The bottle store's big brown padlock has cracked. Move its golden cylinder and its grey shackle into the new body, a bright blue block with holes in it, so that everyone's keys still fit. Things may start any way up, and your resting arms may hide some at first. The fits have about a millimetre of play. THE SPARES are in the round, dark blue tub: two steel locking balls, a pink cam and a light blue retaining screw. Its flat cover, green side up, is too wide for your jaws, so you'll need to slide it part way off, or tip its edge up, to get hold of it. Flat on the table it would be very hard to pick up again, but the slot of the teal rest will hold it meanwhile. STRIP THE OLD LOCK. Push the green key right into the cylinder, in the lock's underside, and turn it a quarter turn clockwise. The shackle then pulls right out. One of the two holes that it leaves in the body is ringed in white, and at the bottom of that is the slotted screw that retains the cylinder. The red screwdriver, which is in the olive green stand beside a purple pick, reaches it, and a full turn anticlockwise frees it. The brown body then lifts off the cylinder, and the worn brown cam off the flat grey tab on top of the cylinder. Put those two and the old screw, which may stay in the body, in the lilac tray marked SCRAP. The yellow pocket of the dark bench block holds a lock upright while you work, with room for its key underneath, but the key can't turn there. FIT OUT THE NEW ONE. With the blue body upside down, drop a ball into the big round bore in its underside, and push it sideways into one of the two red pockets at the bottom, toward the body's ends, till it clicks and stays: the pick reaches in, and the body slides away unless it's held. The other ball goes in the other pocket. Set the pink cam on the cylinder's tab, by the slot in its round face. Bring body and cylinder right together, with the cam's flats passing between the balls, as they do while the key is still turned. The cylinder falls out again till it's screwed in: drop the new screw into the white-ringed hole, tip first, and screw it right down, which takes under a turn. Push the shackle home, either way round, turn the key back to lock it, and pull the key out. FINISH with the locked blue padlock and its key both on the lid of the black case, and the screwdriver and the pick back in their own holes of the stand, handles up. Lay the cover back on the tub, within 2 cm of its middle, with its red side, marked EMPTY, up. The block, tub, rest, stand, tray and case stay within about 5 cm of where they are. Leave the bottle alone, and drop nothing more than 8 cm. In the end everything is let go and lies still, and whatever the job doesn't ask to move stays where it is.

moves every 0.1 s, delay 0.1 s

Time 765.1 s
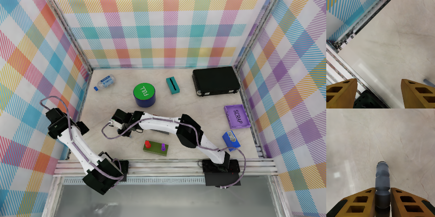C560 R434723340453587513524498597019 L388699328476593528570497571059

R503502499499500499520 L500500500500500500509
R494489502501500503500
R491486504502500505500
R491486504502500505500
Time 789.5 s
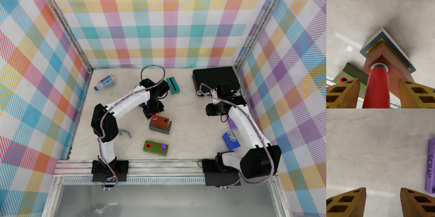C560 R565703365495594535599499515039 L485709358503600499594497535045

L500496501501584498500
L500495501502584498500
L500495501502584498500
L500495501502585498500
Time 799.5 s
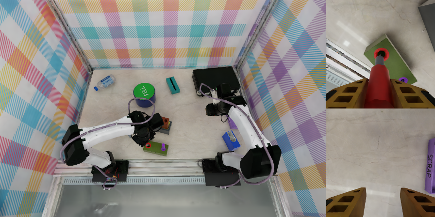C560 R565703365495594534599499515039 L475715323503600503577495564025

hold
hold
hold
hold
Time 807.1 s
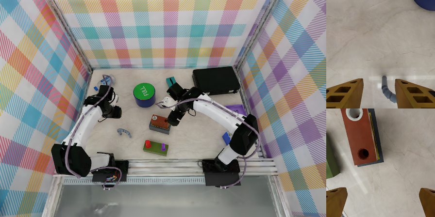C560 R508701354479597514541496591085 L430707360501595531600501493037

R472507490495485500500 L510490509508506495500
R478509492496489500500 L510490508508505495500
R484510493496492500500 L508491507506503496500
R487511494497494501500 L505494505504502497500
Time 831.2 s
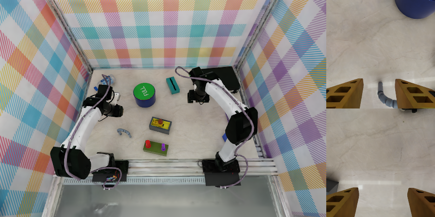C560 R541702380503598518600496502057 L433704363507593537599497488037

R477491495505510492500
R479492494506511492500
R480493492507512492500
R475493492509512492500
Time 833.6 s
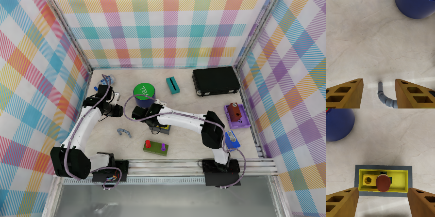C560 R491708356512587549597501475057 L433704363507593537599497488037

R502506504508502497500
R502503505508502497500
R503500506507501497500
R504499507507501497500
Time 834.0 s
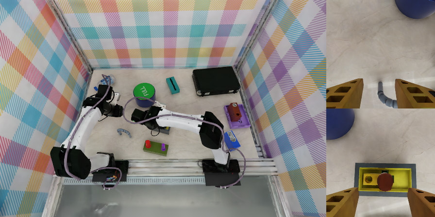C560 R490710356511586550597502475057 L433704363507593537599497488037

R506498506506501496500
R506497506506501496500
R506497506506501496500
R506498506506501496500
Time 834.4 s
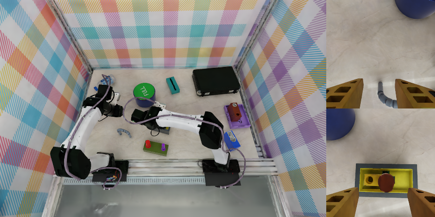C560 R490710356512585551597502474057 L433704363507593537599497488037

R505499504504501497500
R503499502503500498500
hold
hold
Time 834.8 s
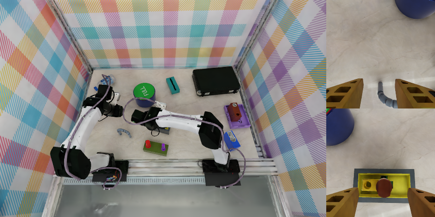C560 R491710357514583554597500474057 L433704363507593537599497488037

hold
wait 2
R501507500499501499500
R501513501
R501516501
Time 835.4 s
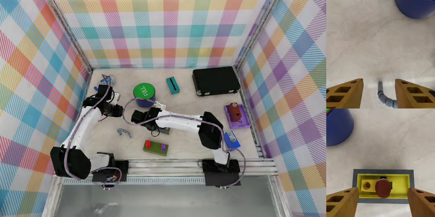C560 R491710357515582555597499474057 L433704363507593537599497488037

R500513502
R498510502
R498509503
R499510502
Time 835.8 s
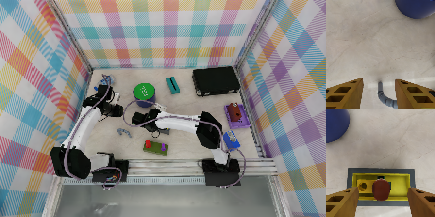C560 R492714357516582554597498474057 L433704363507593537599497488037

R499511502
R498510503
R498510503
R498508502
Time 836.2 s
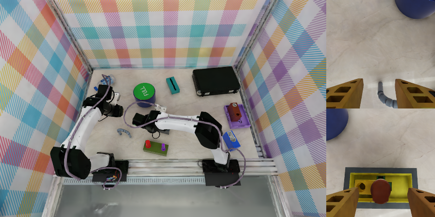C560 R492717357516582554597498474057 L433704363507593537599497488037

R498505502
R499502502
R499502502
R499502502
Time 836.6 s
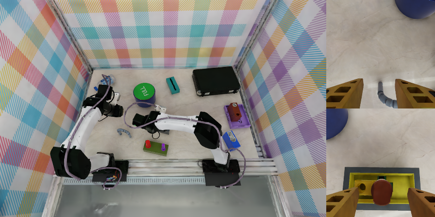C560 R492718357516582554597499474057 L433704363507593537599497488037

R500502502
R500502502
hold
hold
hold
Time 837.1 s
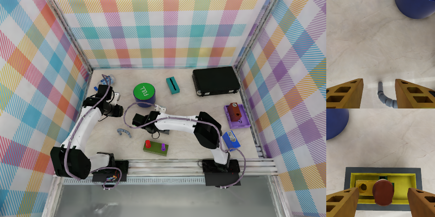C560 R491718357515582555597499474057 L433704363507593537599497488037

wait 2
R500500499499500499460
R500500499499500499460
R500500499499500500461
R500498499499500500481
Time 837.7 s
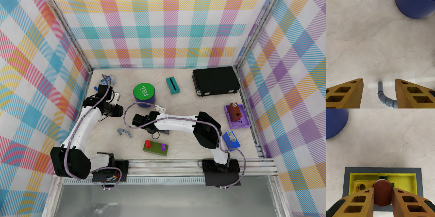C560 R491719357516582554597499474018 L433704363507593537599497488037

R500499499499500500482
R500499499499500500482
R500499500499500500482
R500484499
R500470499
R516459509499500499490
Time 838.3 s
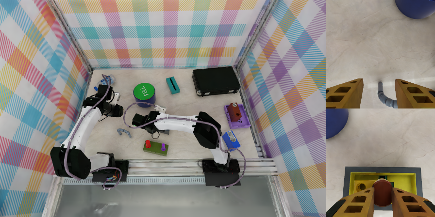C560 R491716357516583554597499474018 L433704363507593537599497488037

R534454519498500497490
R554452524497500495490
R561445526497498496490
R556449518497496497490
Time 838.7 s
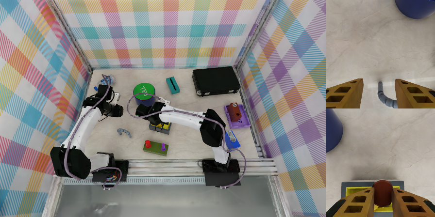C560 R502705366520584551595496470018 L433704363507593537599497488037

R550460510497494497490
R545470505496494496490
R532482500496494496490
R533481500497495497490
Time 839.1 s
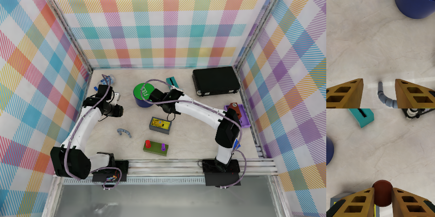C560 R515695371520585549595494471018 L433704363507593537599497488037

R536480499497495498490
R544476501497495499490
R535477500499496499490
R535479498499495499490
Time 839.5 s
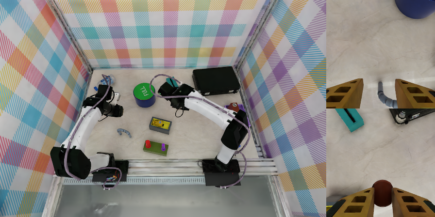C560 R526690373521586547595493471018 L433704363507593537599497488037

R536482496498494499490
R543481496498495500490
R535482496499496500490
R533483494500494501490
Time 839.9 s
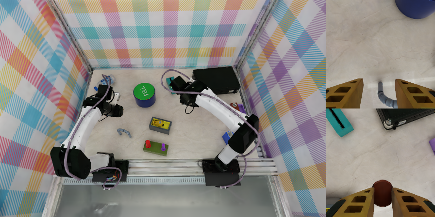C560 R538685374521586546596492472018 L433704363507593537599497488037

R534486493500493501490
R542485493500494501490
R531484495502495502490
R528485494503493502490
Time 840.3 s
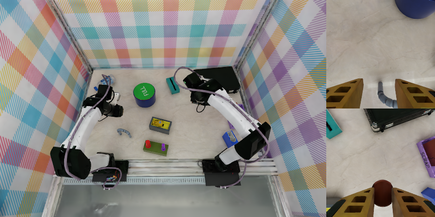C560 R550682373520587545596492473018 L433704363507593537599497488037

R531489492502492502490
R539489492503493502490
R528488495504493502490
R525489497507491502490
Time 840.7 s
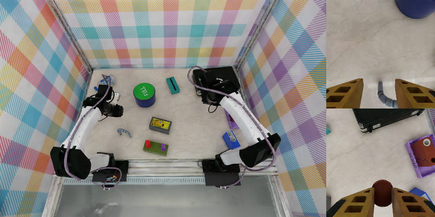C560 R563680370520588543596491474018 L433704363507593537599497488037

R527493498507490502490
R536495498509491503490
R524490502510491503490
R520493506512489502490
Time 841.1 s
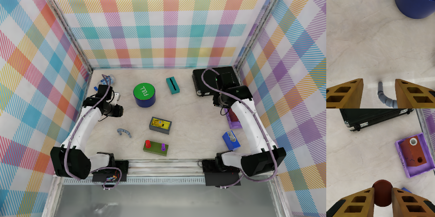C560 R576681366518589543596492475018 L433704363507593537599497488037

R521499510512488501490
R531505509513488500490
R522498511513489499490
R517499515514487499490
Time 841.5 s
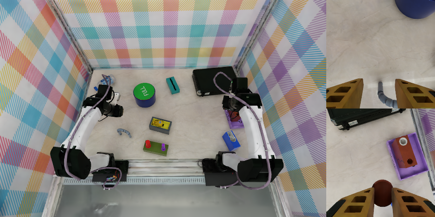C560 R586686364516588544597494477018 L433704363507593537599497488037

R518503518515487498490
R526511516514489498490
R519503516514490497490
R516502518515489497490
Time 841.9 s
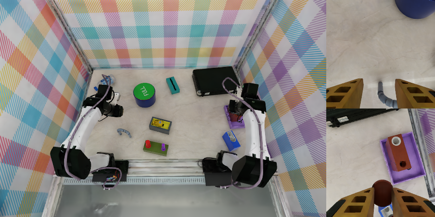C560 R594694364513588545598495482018 L433704363507593537599497488037

R517506518515489497490
R523515515513490497490
R517507515513491496490
R515508516513490496490
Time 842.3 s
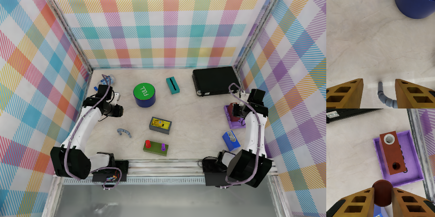C560 R601702363511587547599496485018 L433704363507593537599497488037

R516513515512491497490
R520522511510492498490
R515515512510492498490
R513514510511492497490
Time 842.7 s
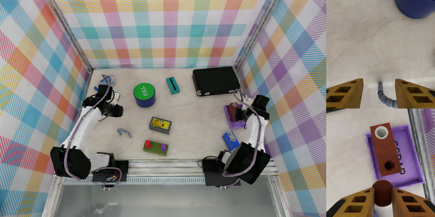C560 R606712362508588547599499486018 L433704363507593537599497488037

R512513510512492497490
R512517507511493497490
R511515507510493497490
R508504511511493496490
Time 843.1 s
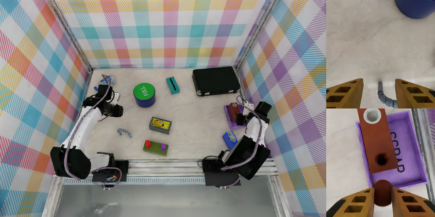C560 R609721360505588548599501488018 L433704363507593537599497488037

R507501513511494496490
R505500514510494496490
R503503512509495496490
R503502511509496496490
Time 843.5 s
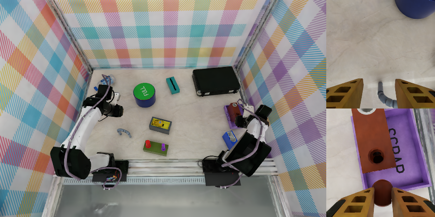C560 R610724360504587549599501490018 L433704363507593537599497488037

R503501511509496497490
R504500511509496497490
R503500511509496497490
R502500510509496496490
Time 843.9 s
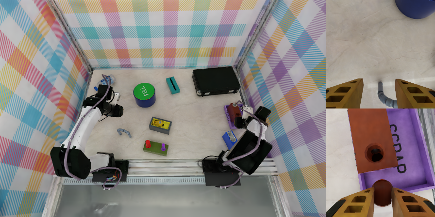C560 R610727360504587550599501490018 L433704363507593537599497488037

R502497511509496496490
R503494511509496496490
R503492512509496497490
R502492511508496497490
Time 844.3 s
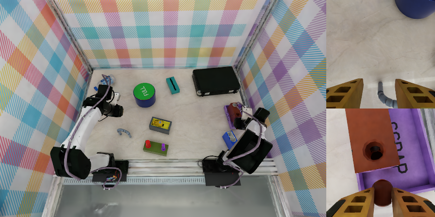C560 R610728360504586550600501490018 L433704363507593537599497488037

R502492510508496497490
R502492510508496497490
R502492509507497497490
R501493507505498497490
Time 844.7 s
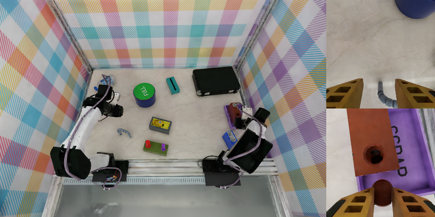C560 R610728361504584553600501492018 L433704363507593537599497488037

R501494505504499498490
R501495503
R500496501
R500498500
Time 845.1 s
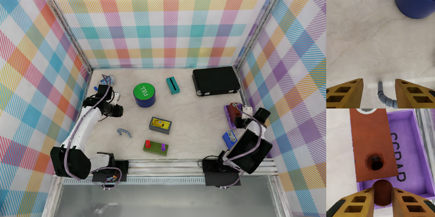C560 R610727362504582556600499493018 L433704363507593537599497488037

hold
hold
hold
R500505499
R500509499
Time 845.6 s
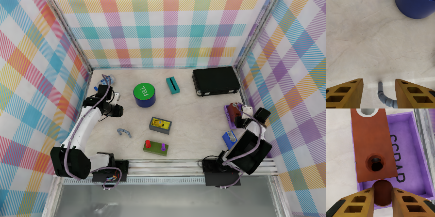C560 R610726362505582557600499493018 L433704363507593537599497488037

R500511500
R501510500
R502510501
R501512501
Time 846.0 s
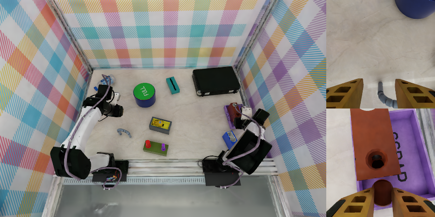C560 R610728362505582557600498493018 L433704363507593537599497488037

R501514501
R501512500
R501508501
R501505501
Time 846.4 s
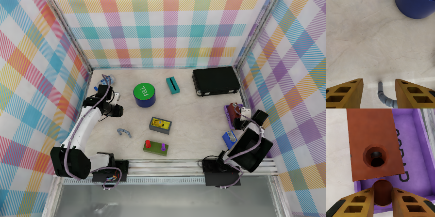C560 R610731362505582557600499494018 L433704363507593537599497488037

R501504501
R500505500
R500505500
R500504500
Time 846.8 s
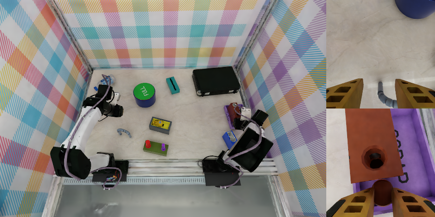C560 R610731362505582557600499494018 L433704363507593537599497488037

R500502500
hold
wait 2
R501500500499500500514 L500500500500500500508
R501500500499500500514 L500500500500500500508
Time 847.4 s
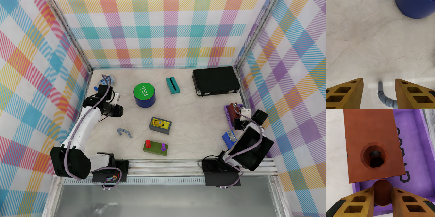C560 R610732362504582556600499494019 L433704363507593537599497488040

R501499500500500500512
hold
hold
hold
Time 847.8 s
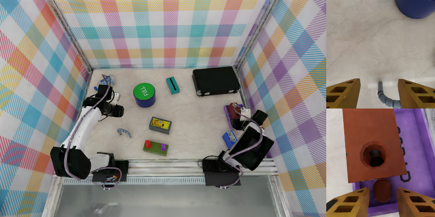C560 R610732362504583556600499494031 L433704363507593537599497488044

R500488493 L504502510498502500500
R500478486 L509504521497504500500
R496470482499499500500 L514504534496505499500
R491466483499497501500 L518501542496507499500
R485472484497495503500 L520497541498508498500
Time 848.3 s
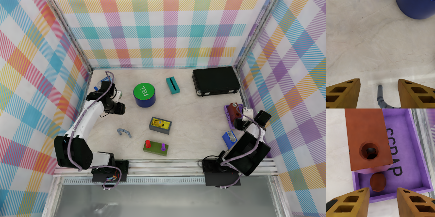C560 R611724359508581558600496492031 L434707370507595530599497487044

R473478490493492506500 L521496540498508498500
R463480497491490508500 L521497538496508497500
R458479502490488508500 L521498537495508498500
R455480502488490506500 L521500535493508498500
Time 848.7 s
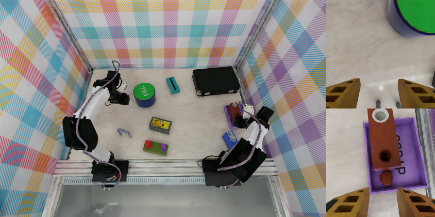C560 R604716360499584554600500503031 L439706386509595528598496482044

R457481499487493504500 L521502531492508498500
R460484497486496503500 L521502528491508498500
R462485495486499501500 L521505528491508498500
R463486495486501499500 L521506528490508499500
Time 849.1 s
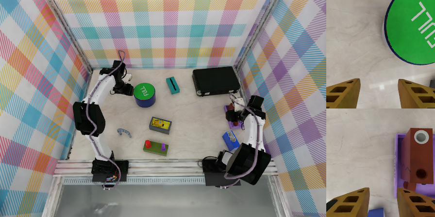C560 R589709364491588547599502515031 L444706400511596525597495477044

R466487495487503498500 L520508525490508499500
R469490494488505497500 L520510522490508499500
R474493493490506497500 L518511516491508499500
R478496493491507497500 L516511512492507499500
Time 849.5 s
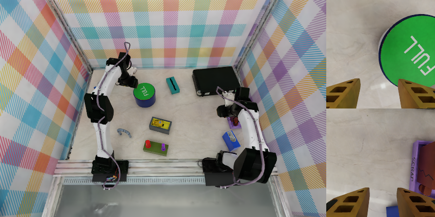C560 R576704366491591541598501519031 L449707413512597521596494473044

R484497494493507496500 L514511507492507499500
R491498494494507496500 L512510501492506499500
R494498495495506497500 L509513496492505499500
R495499495496505497500 L508515491493504499500
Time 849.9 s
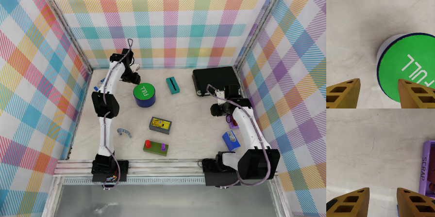C560 R569703365492592537598501517031 L451709418513597520595493470044

R495499496496504497500 L507516491494504499500
R495500495497503497500 L508517493495504499500
R496499496497503498500 L508516494495504499500
R496499496497502498500 L509515497497504499500
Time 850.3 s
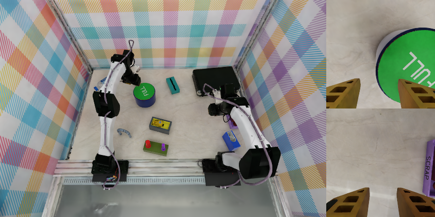C560 R566703365493593536599501517031 L451711416512598516595493470044

R496499497497502497500 L509515499497503498500
R498499497497502497500 L508515499497503498500
R501499496498502497500 L508513498497503498500
R504499496498503497500 L507513498497503499500
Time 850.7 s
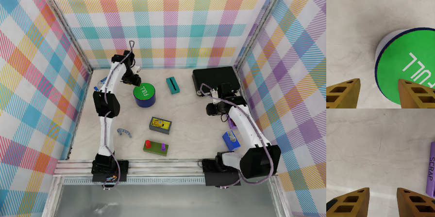C560 R564703366493593536599501517031 L452712417512598516595493469044

R504499496498502497500 L507513497497503499500
R503499496498502497500 L507514497497503499500
R503499495498502497500 L507513497497503499500
R503500496498502498500 L507510498497503499500
